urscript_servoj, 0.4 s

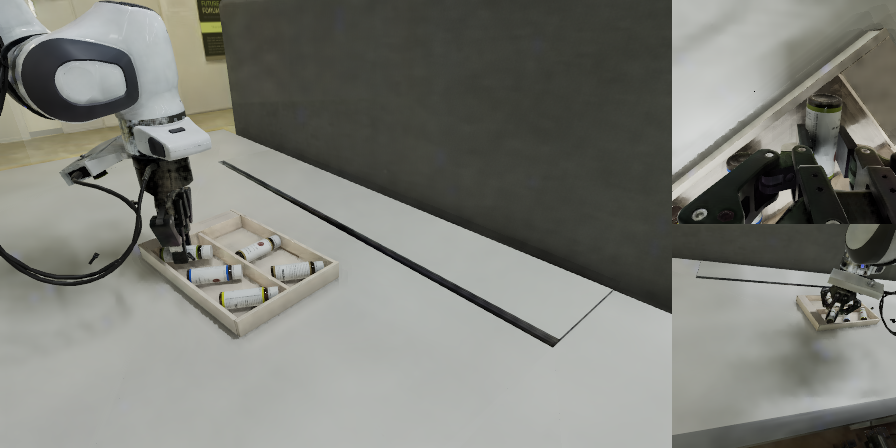R joints 13 38 -3 -122 6 159 39, 552 91 26, 0 0 -100, 56 83 0, 24. Camera 388 -509 356, 56 70 -45, 77 -63 -2
servoj([0.2280, 0.6603, -0.0474, -2.1207, 0.1004, 2.7769, 0.6739])
rq_move(187)

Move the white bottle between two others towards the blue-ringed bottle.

servoj([0.2214, 0.6787, -0.0375, -2.1056, 0.0808, 2.7825, 0.6103])
rq_move(255)
